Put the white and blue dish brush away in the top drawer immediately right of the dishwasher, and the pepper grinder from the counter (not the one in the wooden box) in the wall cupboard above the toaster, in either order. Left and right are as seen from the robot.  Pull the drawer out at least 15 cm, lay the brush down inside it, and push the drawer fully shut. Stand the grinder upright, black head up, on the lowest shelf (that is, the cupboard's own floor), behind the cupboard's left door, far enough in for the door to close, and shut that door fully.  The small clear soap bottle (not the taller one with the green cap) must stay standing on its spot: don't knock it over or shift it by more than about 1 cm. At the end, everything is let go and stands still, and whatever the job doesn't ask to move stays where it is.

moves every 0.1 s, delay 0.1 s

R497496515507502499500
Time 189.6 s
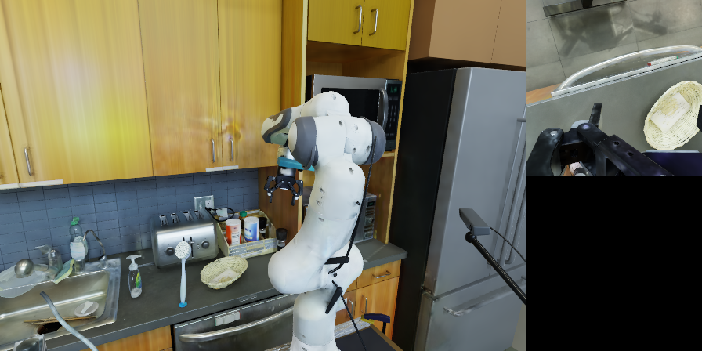C513 R518592518485596478403482484087e543516415

R494491529514503498500
R494491529515503497500
R491487532517504496500
R490483534520505495500
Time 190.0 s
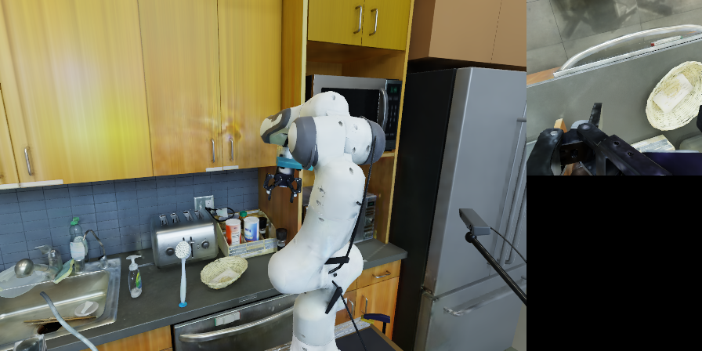C513 R517591525486598488403484484087e542516415

R491484528518504496500
R489480527519504497500
R486477527521503498500
R489480521518503498500
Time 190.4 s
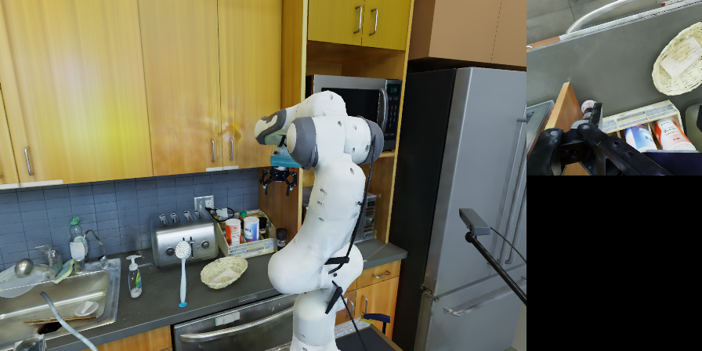C513 R513587537489599506402490485087e542516414

R483476521520502498500
R478472523523502499500
R469466525527501500500
R464463522528500500500
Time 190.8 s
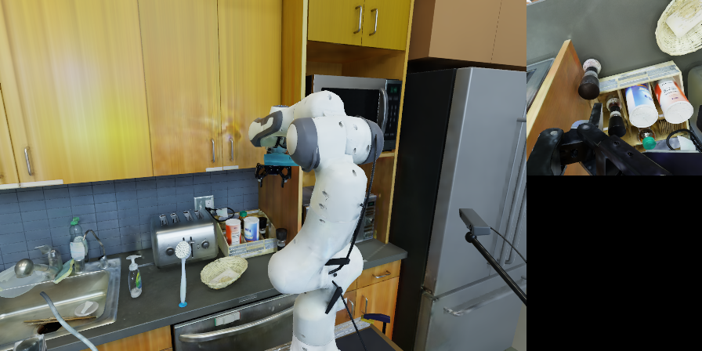C513 R508580547491596527401495485087e541516412

R459461515528498501500
R456459510527497503500
R452458504527496504500
R450457499526495505500
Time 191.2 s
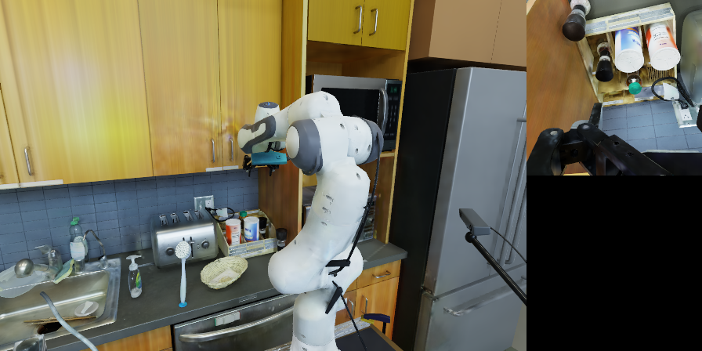C513 R494569556489584552402499481087e540516409

R447457491526493506492
R445457485525492506492
R451462480521492506473
R458467477518493506480
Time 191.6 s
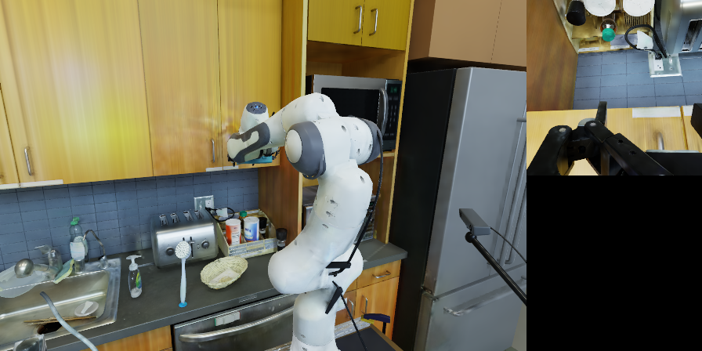C513 R476557557480567571404500473079e539516406

R466471478515493506482
R478478482512495505500
R482481484510496504481
R485483484509497503481
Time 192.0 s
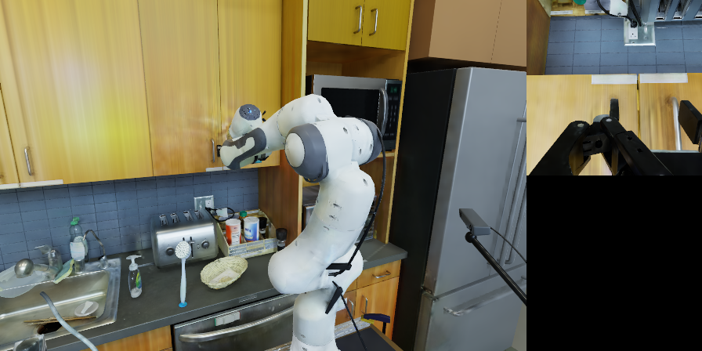C513 R464550553470555578406499465059e539517403

R485484485508498503483
R488486486507498503500
R492487488506499502500
R496489490506500502500
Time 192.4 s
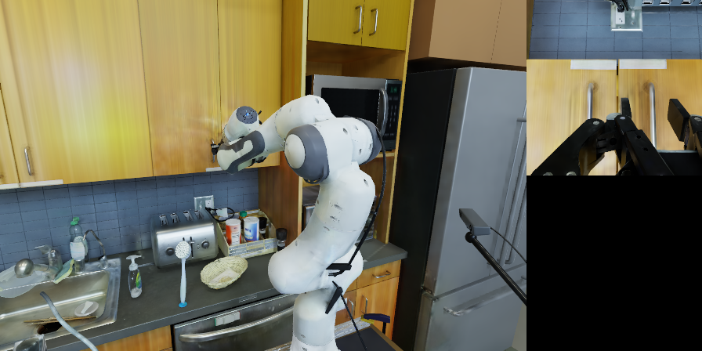C513 R457546550465549580408499461041e538517403

R498490490505500502500
R499490491505500502500
R499491491505500501500
R499490491505500501500
